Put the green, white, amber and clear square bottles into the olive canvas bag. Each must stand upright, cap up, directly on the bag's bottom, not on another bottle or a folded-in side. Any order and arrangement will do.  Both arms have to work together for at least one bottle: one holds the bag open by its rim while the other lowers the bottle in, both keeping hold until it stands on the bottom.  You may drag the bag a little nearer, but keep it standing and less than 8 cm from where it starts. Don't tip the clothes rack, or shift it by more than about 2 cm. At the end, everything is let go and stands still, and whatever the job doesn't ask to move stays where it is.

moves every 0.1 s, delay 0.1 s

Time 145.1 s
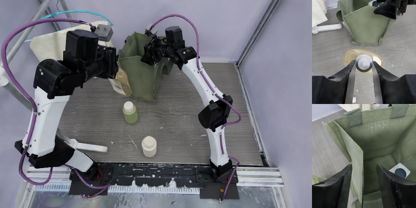C559 R485649408417534544548503588044 L461617361525548584596499472030

R495518502500500496500 L491490485502505502490
R495516501500499497500 L493492487502504501490
R495516501500499497500 L493489487503504501490
R495515501 L492486486504504500490
R496511500 L492486487503504500490
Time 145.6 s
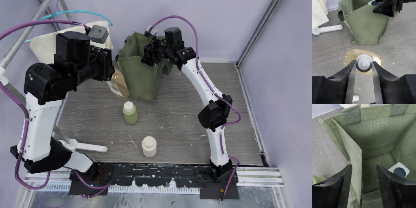C559 R484653409418536544548502588044 L459616358527548584595500469030

R497505500 L493486487503503499490
L493486488503503499490
R501496500 L494488489503503500490
R501496500 L495490489503503500490
R501497500 L495491491503503500490
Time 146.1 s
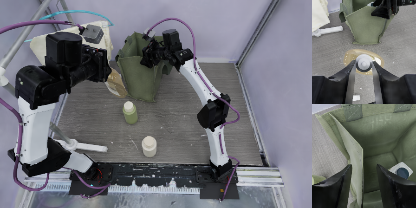C559 R483654409418537543547501588044 L458613355528546584595500468030

R501497500 L496492493502503500490
R501497500 L498494494502503500490
R501497500 L499496497
R501497500 L500496497
R501497500 L499496497
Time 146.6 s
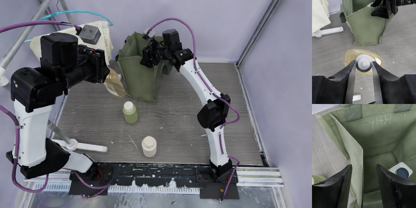C559 R483654409418537543547501588044 L457612354530545584594501466030

R501497500 L499496498
R501498500 L499496498
R501498499 L499496498
R500498499 L499498499
R500498499
